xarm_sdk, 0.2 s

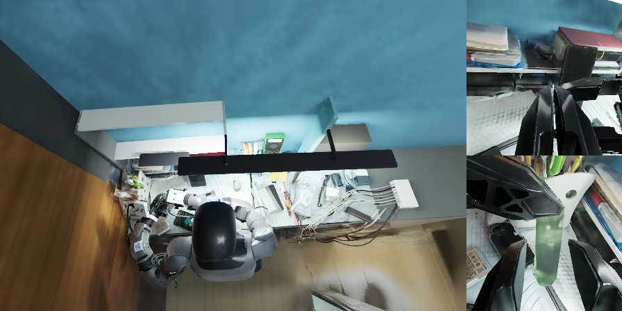R 217 231 155, 28 88 -38, 96 -23 17, 34. L 212 249 186, 92 -33 -21, -27 -93 27, 1. Camera -25 -38 1046, 42 -2 -91, -6 -100 -1
right.set_servo_cartesian([216.7, 230.5, 154.9, 155.9, -65.7, 98.4])
right.set_gripper_position(354)
left.set_servo_cartesian([212.1, 248.9, 185.6, 128.9, -70.1, 33.2])
left.set_gripper_position(15)

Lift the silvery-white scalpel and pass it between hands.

right.set_servo_cartesian([210.2, 207.9, 162.1, 156.1, -64.9, 98.4])
right.set_gripper_position(362)
left.set_servo_cartesian([212.1, 249.2, 185.9, 128.9, -70.2, 33.4])
left.set_gripper_position(0)
